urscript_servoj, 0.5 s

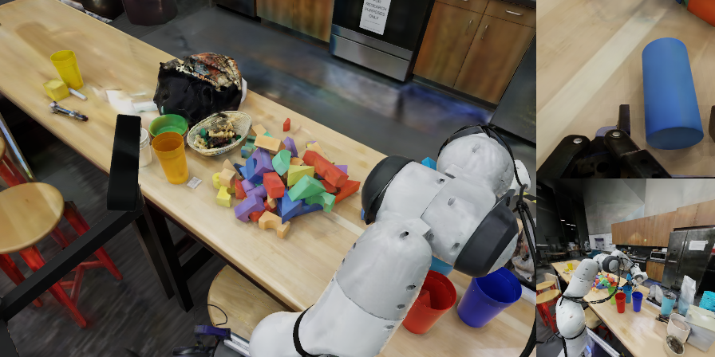R joints -20 31 0 -100 40 89 35, 533 -14 21, -27 77 -57, 94 33 -1, 58. Camera -196 -18 871, 61 31 -73, 44 -90 -1
servoj([-0.3408, 0.5415, -0.0082, -1.7406, 0.6956, 1.5543, 0.6179])
rq_move(88)

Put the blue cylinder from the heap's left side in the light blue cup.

servoj([-0.3402, 0.5284, -0.0073, -1.7411, 0.6976, 1.5453, 0.6243])
rq_move(255)
